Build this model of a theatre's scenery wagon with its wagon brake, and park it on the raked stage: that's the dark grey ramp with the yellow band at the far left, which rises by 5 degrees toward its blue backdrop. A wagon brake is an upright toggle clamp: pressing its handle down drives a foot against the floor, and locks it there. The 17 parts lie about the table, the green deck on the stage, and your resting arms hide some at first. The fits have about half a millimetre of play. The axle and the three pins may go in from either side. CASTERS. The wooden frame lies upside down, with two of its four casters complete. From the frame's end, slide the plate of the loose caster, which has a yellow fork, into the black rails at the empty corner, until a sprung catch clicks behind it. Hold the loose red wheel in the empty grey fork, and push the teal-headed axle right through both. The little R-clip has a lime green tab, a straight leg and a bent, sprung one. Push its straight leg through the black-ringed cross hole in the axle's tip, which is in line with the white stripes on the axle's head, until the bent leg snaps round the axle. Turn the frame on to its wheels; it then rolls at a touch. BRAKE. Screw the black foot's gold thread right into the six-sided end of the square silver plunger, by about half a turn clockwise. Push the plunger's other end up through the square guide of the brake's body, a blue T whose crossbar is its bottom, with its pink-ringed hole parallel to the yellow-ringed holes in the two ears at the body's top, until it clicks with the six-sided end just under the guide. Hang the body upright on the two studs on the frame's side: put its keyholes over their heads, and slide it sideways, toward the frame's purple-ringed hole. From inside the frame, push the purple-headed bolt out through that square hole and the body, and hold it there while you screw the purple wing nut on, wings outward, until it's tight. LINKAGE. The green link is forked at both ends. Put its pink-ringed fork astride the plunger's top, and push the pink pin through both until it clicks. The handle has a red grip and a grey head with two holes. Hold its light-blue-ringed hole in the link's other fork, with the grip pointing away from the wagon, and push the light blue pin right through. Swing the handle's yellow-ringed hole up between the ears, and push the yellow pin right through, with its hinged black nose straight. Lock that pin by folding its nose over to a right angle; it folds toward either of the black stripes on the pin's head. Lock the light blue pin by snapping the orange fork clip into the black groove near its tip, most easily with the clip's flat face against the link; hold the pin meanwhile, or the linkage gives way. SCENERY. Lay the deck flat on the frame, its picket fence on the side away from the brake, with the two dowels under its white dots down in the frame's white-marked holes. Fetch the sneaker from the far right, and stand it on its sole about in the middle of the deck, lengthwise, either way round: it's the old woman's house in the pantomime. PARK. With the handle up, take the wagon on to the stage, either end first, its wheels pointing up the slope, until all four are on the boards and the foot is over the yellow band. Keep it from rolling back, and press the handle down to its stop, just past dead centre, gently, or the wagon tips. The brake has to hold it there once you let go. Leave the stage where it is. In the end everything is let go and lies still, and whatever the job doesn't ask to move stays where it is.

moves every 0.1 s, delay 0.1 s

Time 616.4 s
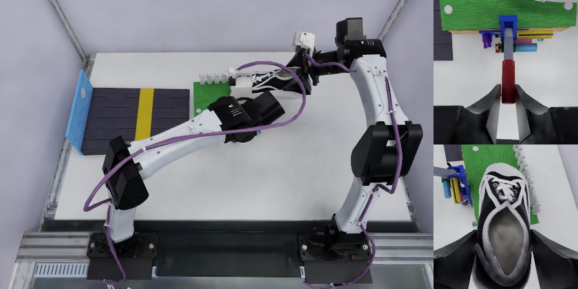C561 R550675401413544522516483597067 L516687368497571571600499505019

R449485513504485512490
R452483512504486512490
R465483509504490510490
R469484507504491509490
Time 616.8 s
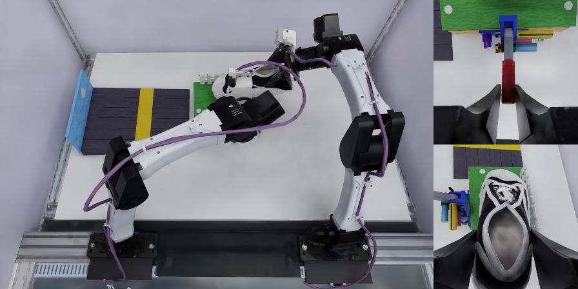C561 R536676405408538511504483598067 L516687368497571571600499505019

R472485506503492508490
R473485508503492508490
R473488506503492507490
R476489504502493506490
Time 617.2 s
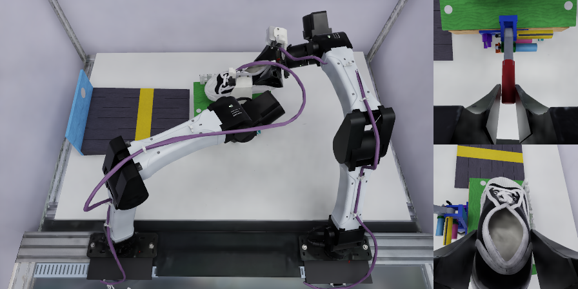C561 R529676407406534505498482598067 L516687368497571571600499505019

R480489503502494505490
R485487502502496505490
R486488501501496505490
R486489500501496505490
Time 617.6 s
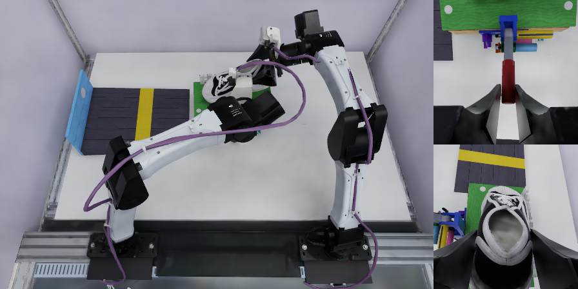C561 R525676407406533503496481598067 L516687368497571571600499505019

R484489501501496504490
R482490502502495504490
R484489502502496504490
R488489501501496504490
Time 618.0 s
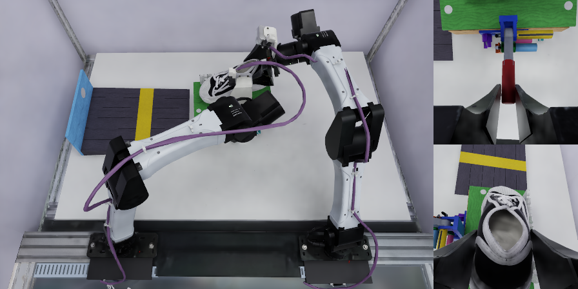C561 R523676408405533501495481598067 L516687368497571571600499505019

R491490500501497504490
R493489500501497504490
R493490499501498504490
R493490499501498504490
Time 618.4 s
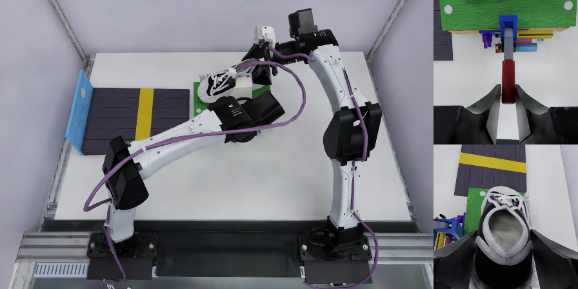C561 R522676408405532500494481598067 L516687368497571571600499505019

R494490499501498504490
R495492499501498503490
R497494500
R498496501
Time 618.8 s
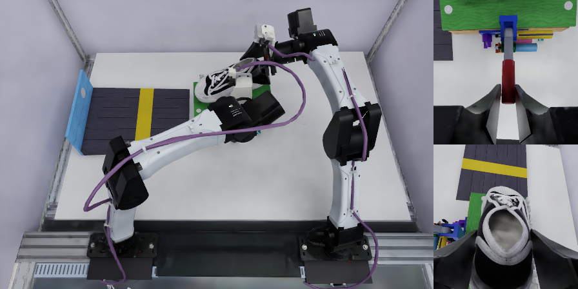C561 R520674408404529499493480598067 L516687368497571571600499505019

hold
R500503501
R501503501
R501503501
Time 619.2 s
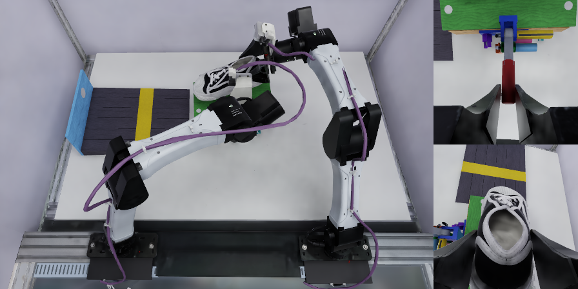C561 R520673408404528498492480598067 L516687368497571571600499505019

R501503501
R501502501
hold
hold
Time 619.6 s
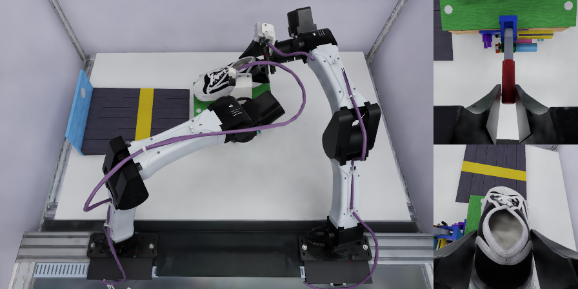C561 R520673408404528498492480598067 L516687368497571571600499505019

hold
R499506500
R498512500
R497517500
R497523498500501498490
R500521497500501495490
R504517497502502493490
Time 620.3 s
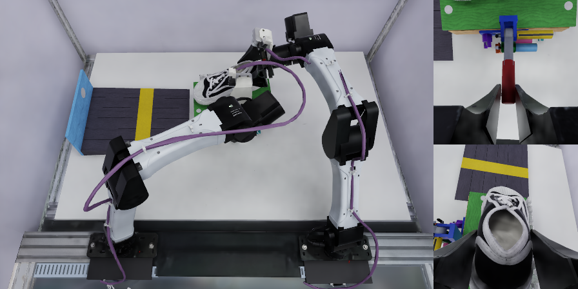C561 R519681408404529497492483598067 L516687368497571571600499505019

R509514499503503490490
R512520499503504487490
R515526499502506484490
R517530500501507481490
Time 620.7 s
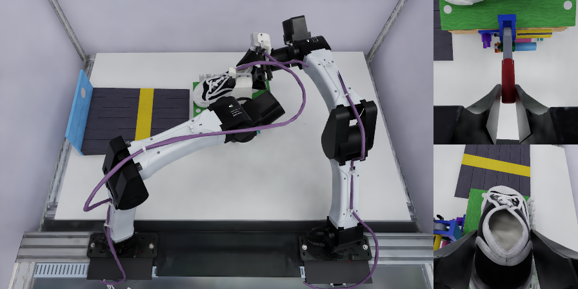C561 R519682408405531497490479597067 L516687368497571571600499505019

R518533500500507479490
R518535499500507479490
R518535499499507478490
R518535498499507478490
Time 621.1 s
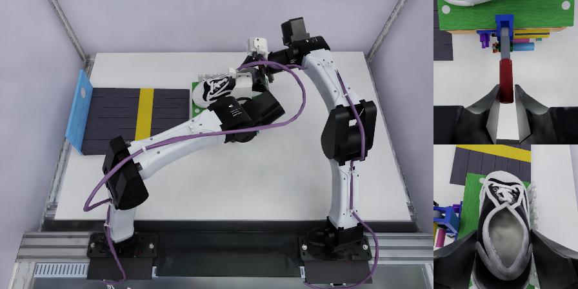C561 R521686409408540500491478597067 L516687368497571571600499505019

R517535497498507478490
R516535496498507479490
R515531496498506482490
R515530495497505483490
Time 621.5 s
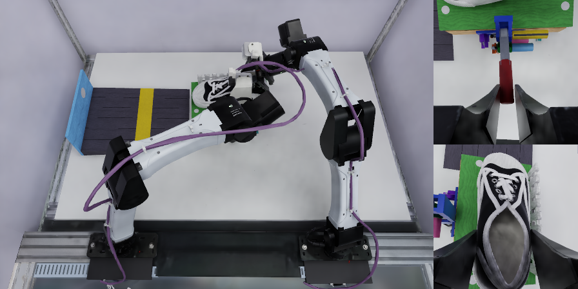C561 R522690409413550504492477597067 L515687368496571571600500505019

R514529494497505484490
R513527494497504485490
R513528493497504485490
R513528493497504486490
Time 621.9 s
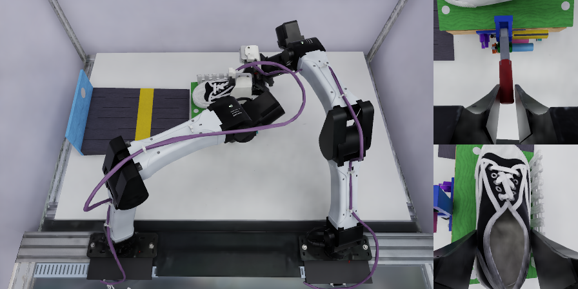C561 R523693410417555507493477597067 L515687368496571571600500505019

R513527493497503486490 L502500500
R512526493497503487490
R511523492497502488490 L502500500
R511522492496502489490
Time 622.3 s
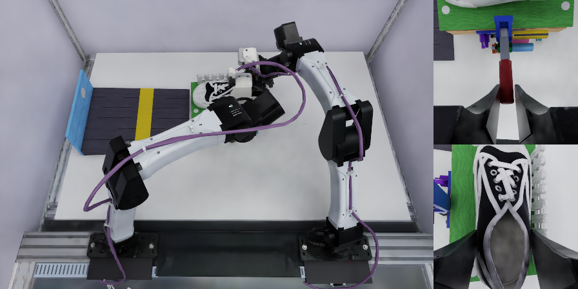C561 R524695410419559508493477597067 L515687368496571571600500505019

R511521491496502490490
R511521491496502491490
R510521491496502491490
R510520491496502491490
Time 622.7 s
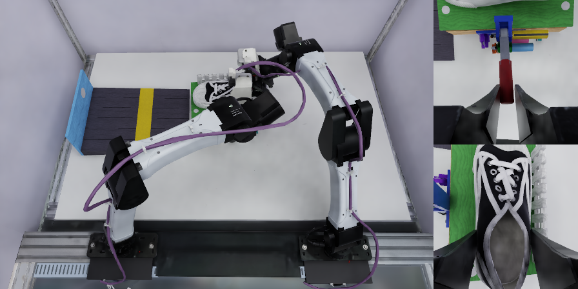C561 R524696410420560509493477597067 L515687368496571571600500505019

R510517491496502491490
R508512491496502493490
R506508491497501495490
R504504491497500497490
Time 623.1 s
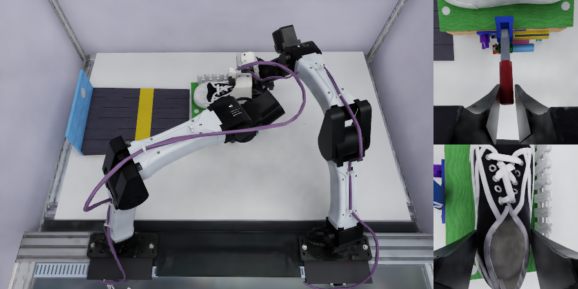C561 R525699411423563510493476597067 L515687369496570571600500505019

R502504492496500498490
R500504493496500499490
R499504494496500500490
R499504494496500500490
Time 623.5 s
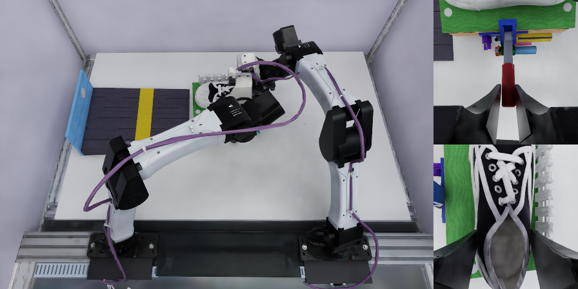C561 R527699410425565511493476597067 L515687369497570571600500505019

R499504494496500500490
R499504495496500500490
R499504496497500500490
R499504497
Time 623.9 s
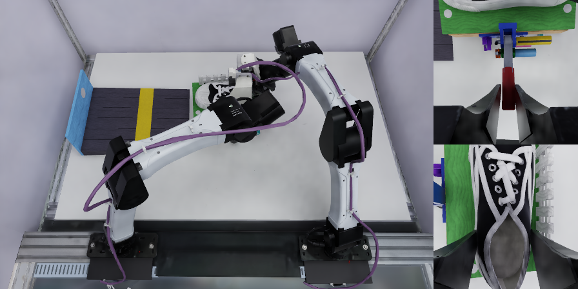C561 R527699409425565510493477597067 L516687369497571571600500505019

R499503497
R499503499497500500490
R499503501497500500490
R499502502496500500490
R499501507
R499500513
R499499514
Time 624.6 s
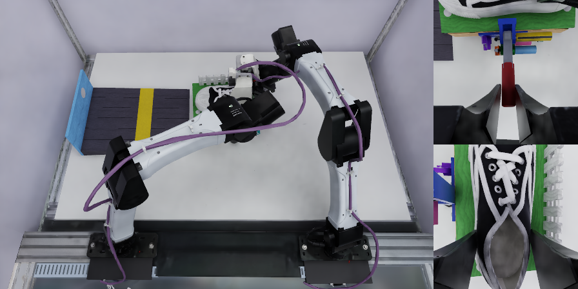C561 R527699407426567506492482598067 L516687368497571571600499505019

R499500514502501502520
R499500514502501502520
R499500514502501502519
R498497520506501503500
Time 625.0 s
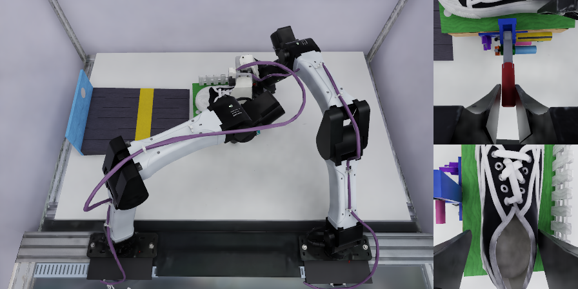C561 R527700405427569503491487599085 L516687368497571571600499505019

R498495522507501504500
R498495522508501504500
R498495521508501504500
R499493519508501504500
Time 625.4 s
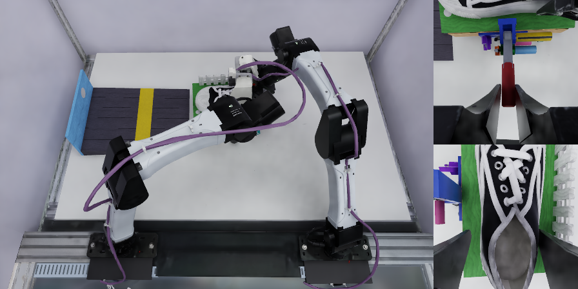C561 R527702406428569501491489599086 L516687368497571571600499505019

R499490518508501504500
R498490515507501503500
R499491513506501502500
R501496508504501501500
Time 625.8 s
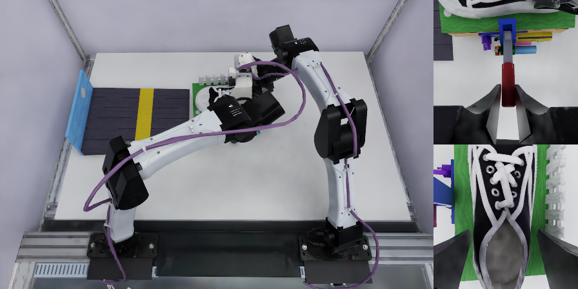C561 R525700408426567504491484598086 L516687368497571571600499505019

R502499504
R504500501
R504499501
R509495500
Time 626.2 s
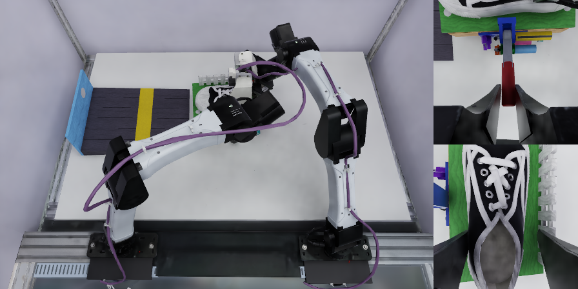C561 R525699410425566506492482598086 L516687368497571571600499505019

R513489499
R517485498
R518481497
R520481495
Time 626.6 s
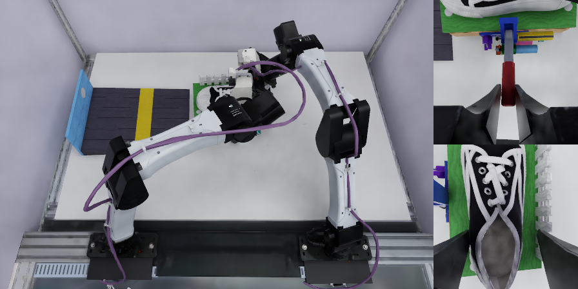C561 R528697411425566507493482598086 L516687368497571571600499505019

R521482492
R529483488
R536484485497498498500
R529489484496497498500
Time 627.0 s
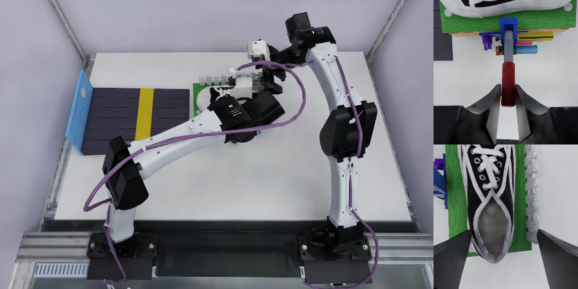C561 R535690412425565510495479598086 L516687368497571571600499505019

R531490482496500499500
R532493478496501499500
R525497477495501499500
R529493473497508499500
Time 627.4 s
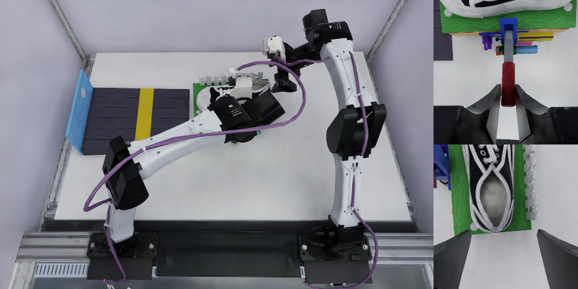C561 R545688411425566511497481598086 L516687368497571571600499505019

R529488469500515500500
R530489466501521500500
R532485474504525499500
R524487490505520498500
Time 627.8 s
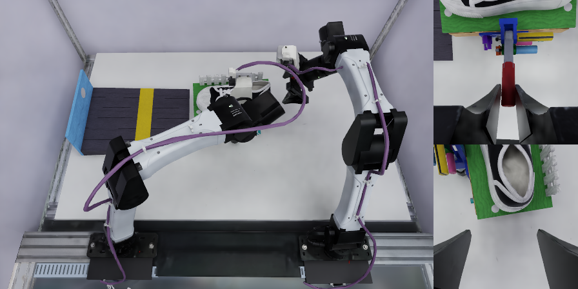C561 R554689401426566517511486598086 L516687368497571571600499505019

R523496494503519497500
R522503494501519497500
R524509488499519496500
R520502490500515496500
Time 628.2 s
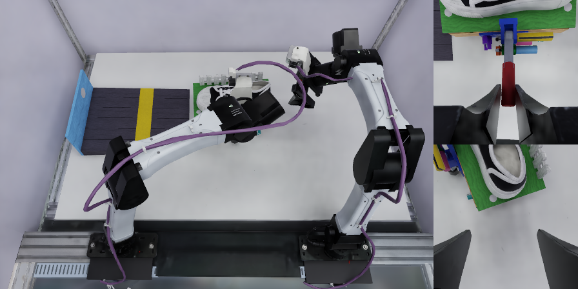C561 R560688397431565532530485594086 L516687368497571571600499505019

R517495493502513496500
R515497494502512497500
R516503491500512497500
R516504490499511496500
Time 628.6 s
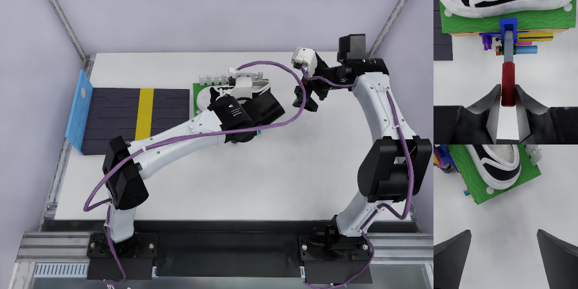C561 R563687396434564539538483591086 L516687368497571571600499505019

R515502491500511496500
R515502491500510496500
R515503490500510496500
R513501492500508496500
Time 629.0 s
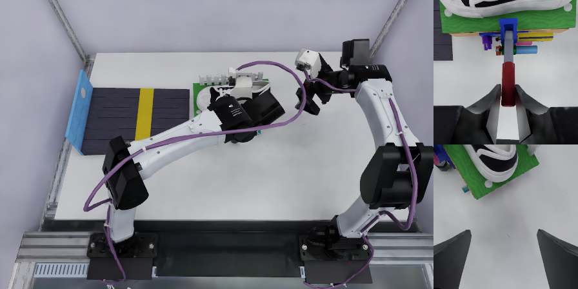C561 R566687395437565544545484588086 L516687368497571571600499505019

R510502494500506496500
R508502495500505497500
R507503495500504497500
R507503494500503497500
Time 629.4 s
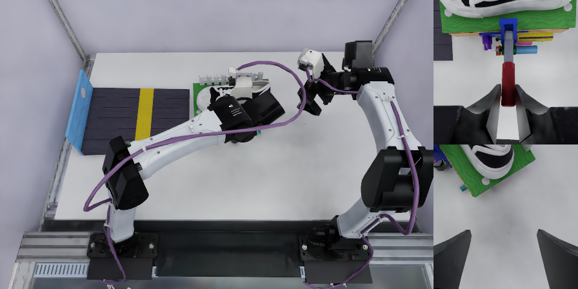C561 R567687394439565546548483586086 L516687368497571571600499505019

R506502494500503496500
R505501495500502497500
R504500497500502497500
R502502498
